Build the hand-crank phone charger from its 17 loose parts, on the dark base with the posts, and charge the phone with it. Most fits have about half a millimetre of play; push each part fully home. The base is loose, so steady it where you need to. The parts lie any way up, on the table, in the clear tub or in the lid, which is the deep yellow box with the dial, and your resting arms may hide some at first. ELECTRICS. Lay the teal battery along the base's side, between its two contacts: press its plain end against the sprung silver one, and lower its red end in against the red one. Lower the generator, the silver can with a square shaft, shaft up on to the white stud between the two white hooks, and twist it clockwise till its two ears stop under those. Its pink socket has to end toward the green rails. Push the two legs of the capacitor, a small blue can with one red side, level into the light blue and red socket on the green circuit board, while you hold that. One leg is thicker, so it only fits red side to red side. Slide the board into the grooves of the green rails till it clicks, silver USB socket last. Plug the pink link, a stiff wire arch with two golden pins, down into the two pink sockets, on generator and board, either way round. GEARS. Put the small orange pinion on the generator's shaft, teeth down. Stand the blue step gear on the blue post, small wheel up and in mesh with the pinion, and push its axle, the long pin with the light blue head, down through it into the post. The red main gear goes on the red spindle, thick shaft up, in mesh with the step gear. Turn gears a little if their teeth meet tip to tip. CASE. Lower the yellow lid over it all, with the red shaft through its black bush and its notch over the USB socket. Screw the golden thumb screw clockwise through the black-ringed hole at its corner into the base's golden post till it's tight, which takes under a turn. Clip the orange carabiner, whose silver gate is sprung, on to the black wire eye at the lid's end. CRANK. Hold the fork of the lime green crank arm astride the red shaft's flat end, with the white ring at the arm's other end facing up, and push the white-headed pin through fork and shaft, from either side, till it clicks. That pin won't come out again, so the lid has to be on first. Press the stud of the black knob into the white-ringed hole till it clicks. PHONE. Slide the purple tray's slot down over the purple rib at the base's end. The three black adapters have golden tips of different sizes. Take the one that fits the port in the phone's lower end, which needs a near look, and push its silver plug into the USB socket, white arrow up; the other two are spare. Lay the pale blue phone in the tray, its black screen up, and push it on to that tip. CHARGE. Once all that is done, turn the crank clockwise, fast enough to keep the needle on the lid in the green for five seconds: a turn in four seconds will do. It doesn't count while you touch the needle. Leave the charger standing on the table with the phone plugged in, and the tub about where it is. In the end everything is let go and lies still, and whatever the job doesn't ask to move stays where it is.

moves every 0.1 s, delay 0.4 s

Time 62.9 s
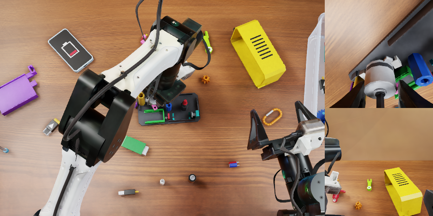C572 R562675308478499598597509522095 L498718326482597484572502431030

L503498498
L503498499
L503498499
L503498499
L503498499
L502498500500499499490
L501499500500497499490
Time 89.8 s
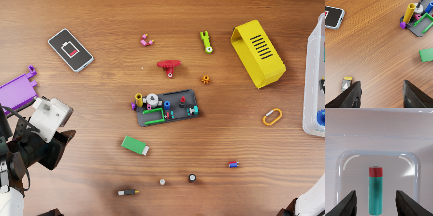C572 R619715364506589544599500487038 L451690301534576555584501446039

R500508504
R501508503
R501507504
R501506504
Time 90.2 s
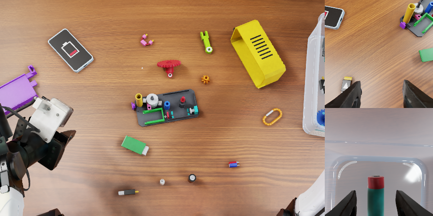C572 R619720366506589544599500487038 L451690301534576555584501446039

R500504503
R500502501
hold
hold
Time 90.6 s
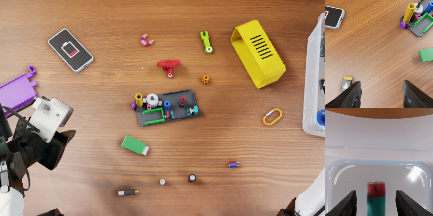C572 R619723367506590544599500486038 L451690301534576555584501446039

hold
R500500500500501500462
R500500500500501501462
R500500500500500500484
R500500500500500500484
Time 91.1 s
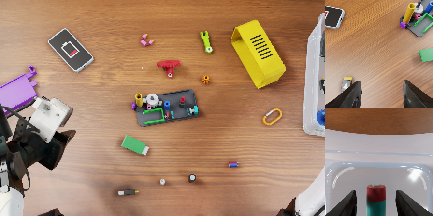C572 R619723367506590544599500486038 L451690301534576555584501446039

R500500500500500500484
hold
hold
hold
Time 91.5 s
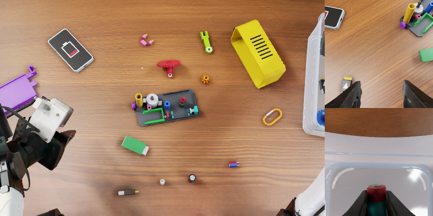C572 R619723368507590544599500486017 L451690301534576555584501446039

hold
R500485500 L509506506502505497500
R500470500 L518512511503511494500
R500464501 L522514510502513492500
R501452503504500499490 L527513510504516490500
R501442503505500498490 L530512513507518489500
R501443505506500498490 L527507508506516491500
R502437507507500497490 L529508507505517490500
R501436504506500498490 L530508511508518489500
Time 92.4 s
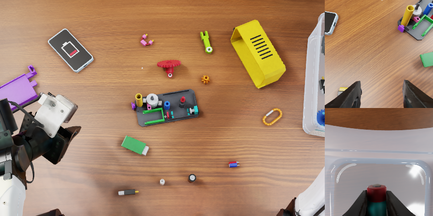C572 R619721366505591540599501486017 L454695305540574554581499441039

R501446502506500498490 L526508507506515490500
R489452496507494498490 L528509505505517489495
R475459486505489500490 L531508510508519488495
R463465480505483501490 L533509515509521488500
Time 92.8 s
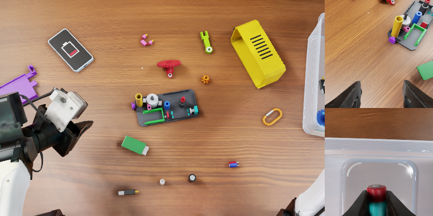C572 R619710367505592539599501485018 L461699311554566552572497430039

R455472477505478502490 L533506516510521487500
R462480481505481502490 L526499513508517490500
R462483482505480502490 L525497515509517490500
R459483480506478502490 L526497519512517489500
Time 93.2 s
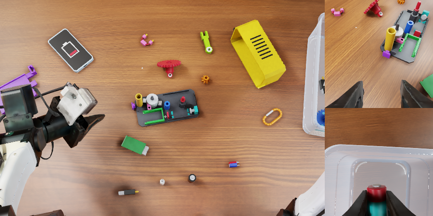C572 R617700366504590542599500489018 L468704316567557547560496420035

R463483482506480502490 L523499515510515490500
R460481482507479502490 L524499510507514491500
R458482480507478502490 L525498512508514491500
R463486480506481502490 L521497512507511493500
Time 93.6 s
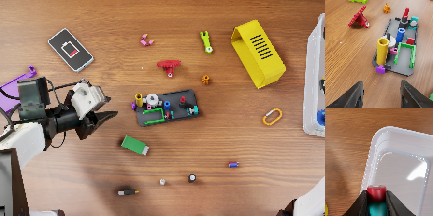C572 R606697361495590544600502507018 L475709321579548539546496411035

R461486480506480502490 L519500505503507495500
R459488478506478502490 L519502501502504497500
R463489480506481502490 L516503499499503497500
R461489480506479503490 L515505498496502497500
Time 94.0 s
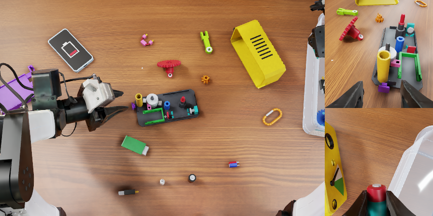C572 R595694356486588545597503525018 L482712325586540532535499406035

R459490478506478503490 L515505501496500498500
R464491479506481503490 L513504501497500499500
R461491478506480503490 L508505499495500499500
R459491476506479503490 L504504498496500500500
